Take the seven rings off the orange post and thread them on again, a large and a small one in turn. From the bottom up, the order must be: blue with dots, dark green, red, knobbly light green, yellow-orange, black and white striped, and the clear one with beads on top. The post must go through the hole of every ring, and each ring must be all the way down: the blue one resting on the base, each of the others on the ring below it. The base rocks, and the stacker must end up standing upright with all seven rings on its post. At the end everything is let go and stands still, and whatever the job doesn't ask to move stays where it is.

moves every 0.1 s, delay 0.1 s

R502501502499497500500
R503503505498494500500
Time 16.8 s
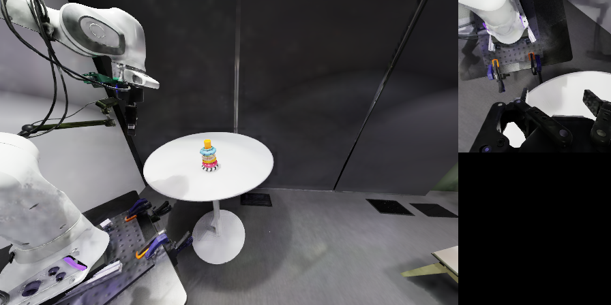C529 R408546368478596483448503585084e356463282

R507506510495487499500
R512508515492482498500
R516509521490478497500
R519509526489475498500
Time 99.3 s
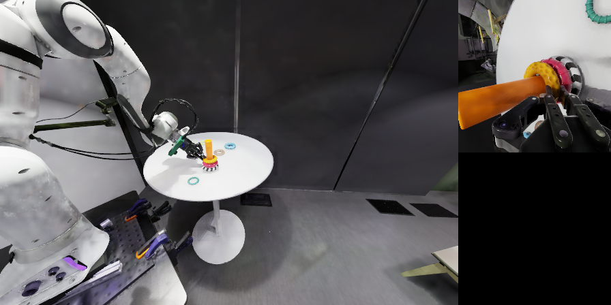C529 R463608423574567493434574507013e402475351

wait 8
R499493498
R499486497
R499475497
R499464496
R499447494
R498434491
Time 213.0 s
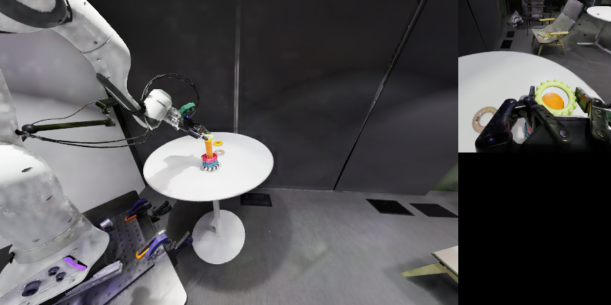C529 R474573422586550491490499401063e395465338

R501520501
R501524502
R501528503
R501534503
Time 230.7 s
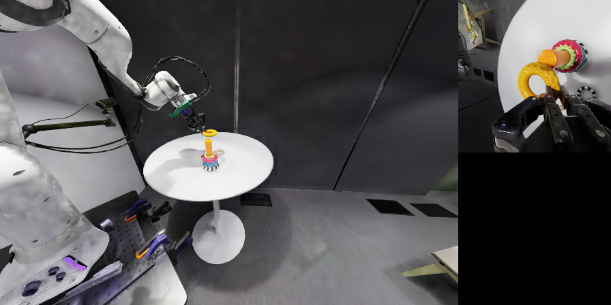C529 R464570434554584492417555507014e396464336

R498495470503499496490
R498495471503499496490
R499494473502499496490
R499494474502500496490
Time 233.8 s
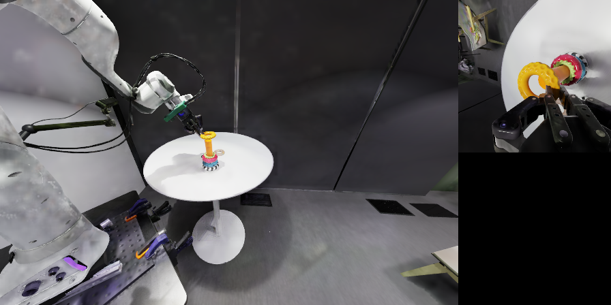C529 R463570424557582495418557508014e393460328

R498504498
R496509497
R496514497
R496518497
R496521497
R497522497
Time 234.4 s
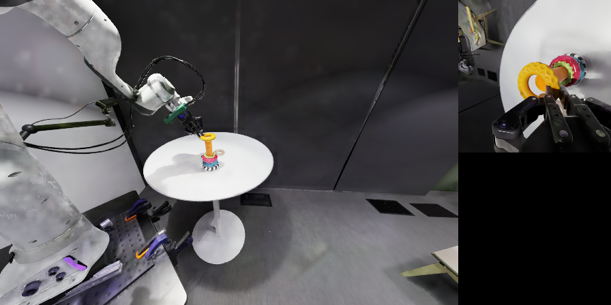C529 R462573424557582494418557508014e393461329

R497523497
R497524497
R497529497
R497532497
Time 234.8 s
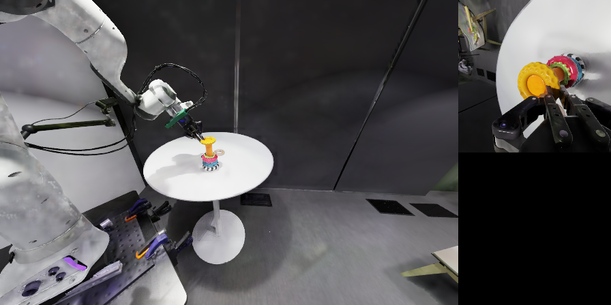C529 R462579424557582493418557507014e395462332

R497533497
R498527497
R498522497
R499517497
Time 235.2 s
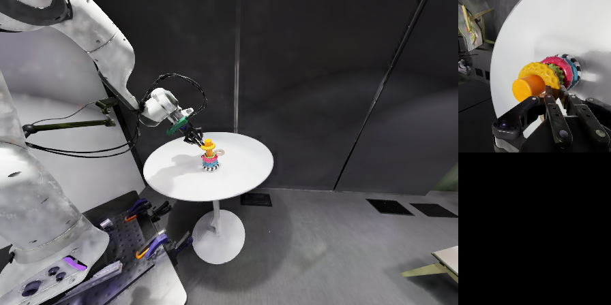C529 R461588424557582493418557507014e398465336

R499514498
R499513498
R499512498
R499510498
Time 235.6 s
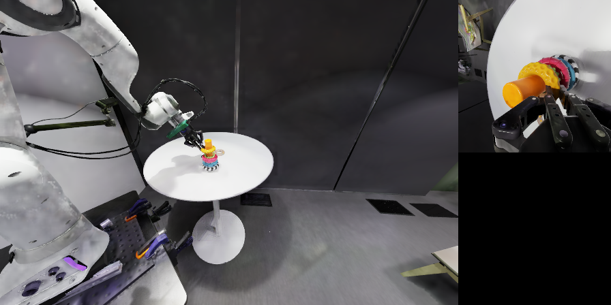C529 R461592424557582493418557507013e399466338

R500510499
R500510499
R500508499
R500506499
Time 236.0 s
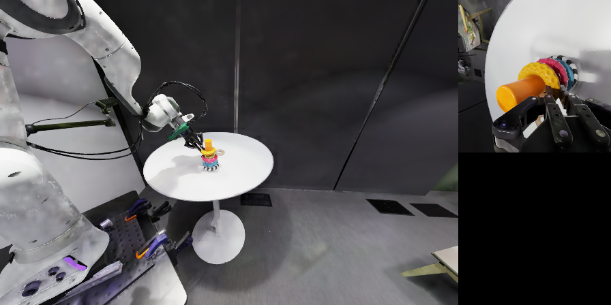C529 R461595424557582493418557507013e400467340

R500503500
hold
hold
R500501500501500500515
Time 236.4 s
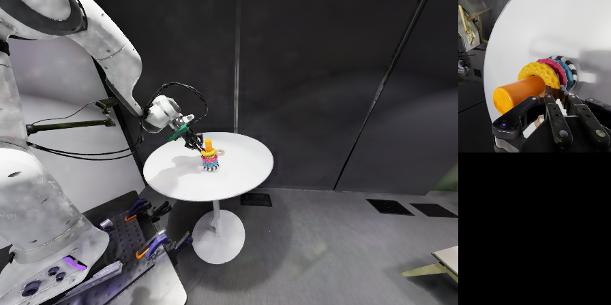C529 R461596424557582493418557508013e400467340

R499501499501500500515
R499501499500500500515
R498501499500500500507
R498501498
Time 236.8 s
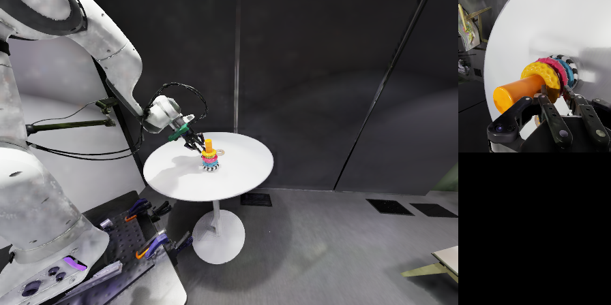C529 R461596424557582494418557508028e400467340

R499500498
R499500498
R499500498
R499500498
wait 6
R495490500
R490482500
R481473505498498499540
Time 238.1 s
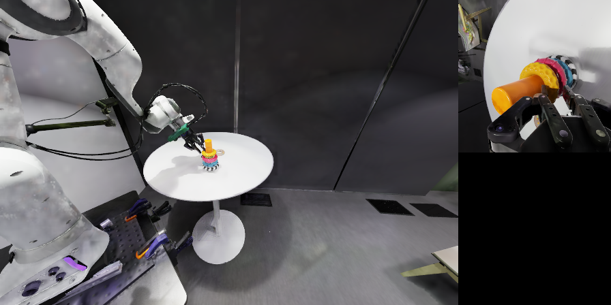C529 R461596424557582494418557508028e399467340

R473467507495496499540
R474476508488491498540
R479486508482487498540
R485499511479485498533
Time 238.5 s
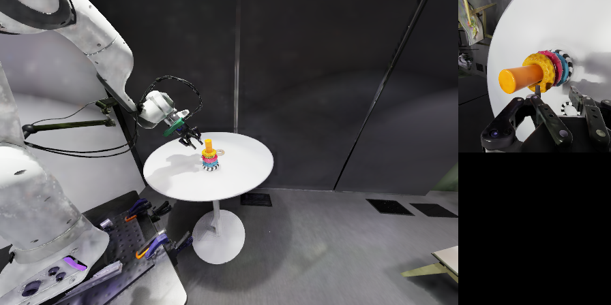C529 R455589427559580495420559500051e396465338

R490508516477484498525
R492514521476483498516
R494518525476483497508
R495519527476482496500
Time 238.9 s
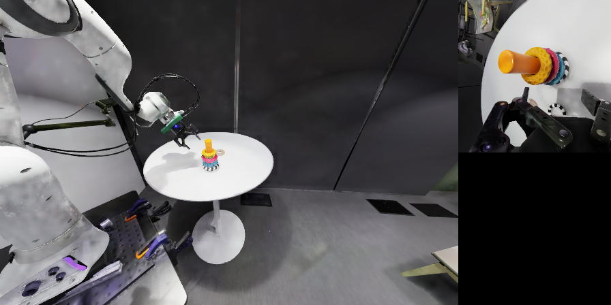C529 R450589429563577490424559475080e395467342

R497518529476482496500
R498517529476482496500
R499516529476482496500
R499516529476482495500
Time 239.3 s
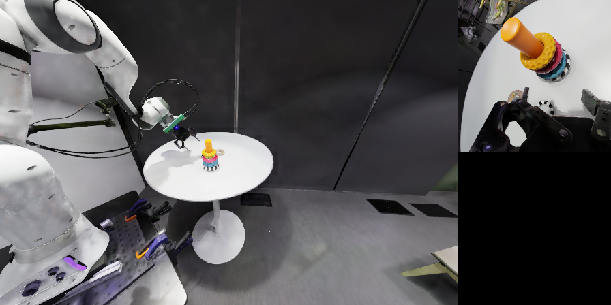C529 R448594435569571486433554448080e396473351

R499516528476482495500
R499516528476482495500
R500516528477482496500
R501515528477482496500
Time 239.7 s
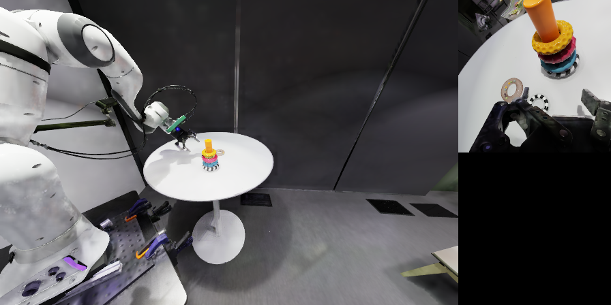C529 R447599441575565485448543426080e396479358

R502515527477482496500
R502515527476482495500
R502515526477483495500
R501512521483488496500
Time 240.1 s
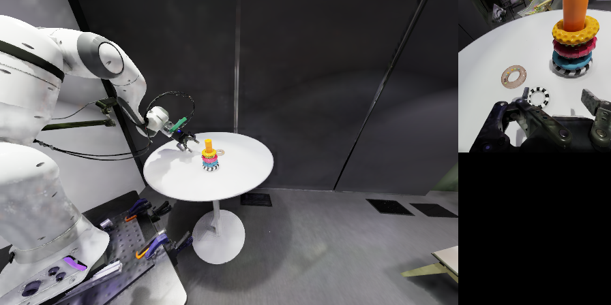C529 R447603447580559488466527410080e395485364

R502510519485490497500
R503508517486491497500
R503506516487491497500
R503506515488493497500
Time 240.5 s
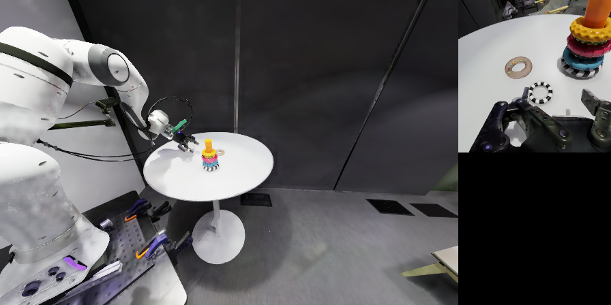C529 R447606452583555490478515404080e395490368

R502506514489493497500
R502506513489493497500
R502505512490494497500
R503504510492496497500
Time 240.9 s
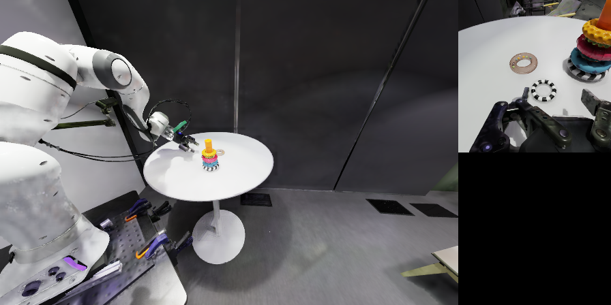C529 R447607454585553492487506401080e395493370

R503503509493497497500
R503502508495499498500
R502501507496500498500
R502500506497500498500
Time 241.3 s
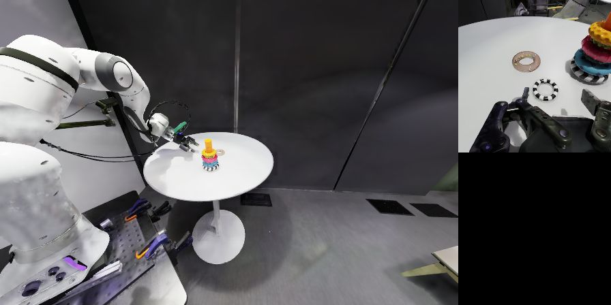C529 R447608455585552493490502401080e394494371

R502500505497500498500
R502500504497500498500
R502500504497501498500
R502501504
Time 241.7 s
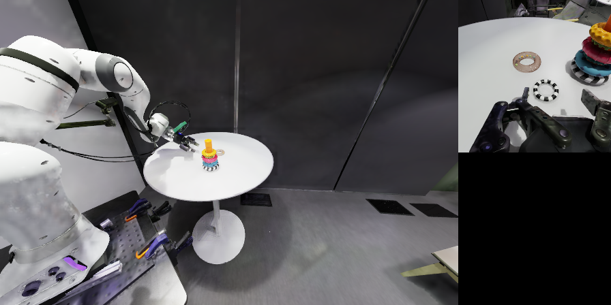C529 R447608456586551492491501400080e394495371

R501502504
R500502502
hold
hold
